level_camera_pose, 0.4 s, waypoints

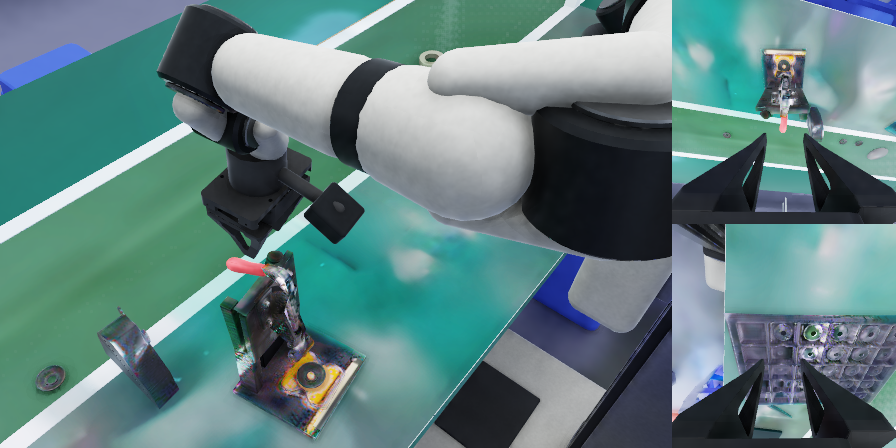R 364 647 802, -1 100 -1, -91 -1 42, 44. L -81 475 427, -6 100 4, -51 0 -86, 44. Camera 762, 0 73 68, 100 0 0
R591662450499600499409499542044 L480619357494600504449500414044

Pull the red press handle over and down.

R591662451499600499409499542044 L470630364494600504449500414034
